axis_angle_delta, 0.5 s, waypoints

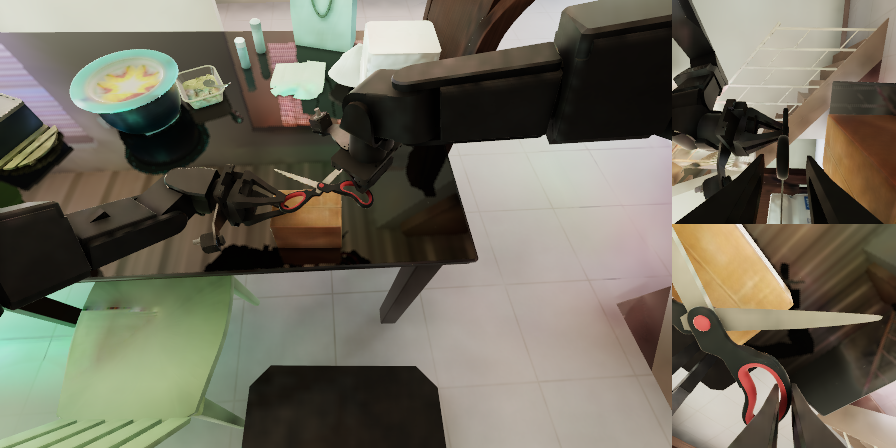R 535 -20 158, 0 1 -100, 79 -61 0, 9. L 501 123 150, -15 -99 0, 0 0 -100, 33. Base. Camera 217 26 577, 50 0 -87, 0 -100 0

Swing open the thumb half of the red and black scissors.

right gripper: 0.0
left position: 0.6 2.9 0.5; rotation: 0.02 -0.26 0.97 4.2; gripper: 3.4
base: 0.0 0.0 0.0
